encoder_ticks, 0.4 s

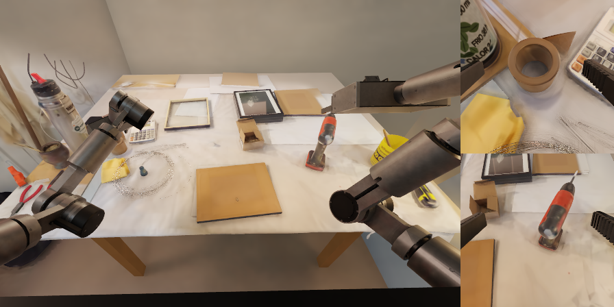R joints 166 -110 -74 -112 -33 130 -28, 580 -290 300, 76 0 -65, 0 -100 0, 92. L joints -142 -95 117 -59 22 95 -67, 755 446 90, 43 51 -74, 76 -65 -1, 86. Torso joints 618. Base. Head 0 45. Camera 144 4 573, 72 -1 -69, -2 -100 -1
3933,793,1201,769,1675,3524,1728,92,434,966,3376,1373,2299,3128,1282,86,618,0,0,2048,2048,2560

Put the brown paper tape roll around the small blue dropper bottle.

3933,793,1201,769,1675,3524,1728,92,441,978,3371,1492,2294,3007,1242,86,618,0,0,2048,2048,2559
